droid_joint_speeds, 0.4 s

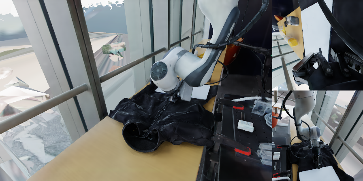R joints 3 40 2 -112 -70 124 58, 568 -115 35, 3 -77 -64, -3 64 -77, 36. Camera 347 563 407, 55 -72 -44, -82 -56 -10

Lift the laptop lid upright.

[-0.01, -0.05, -0.03, -0.03, 0.00, 0.02, -0.03, 0.58]
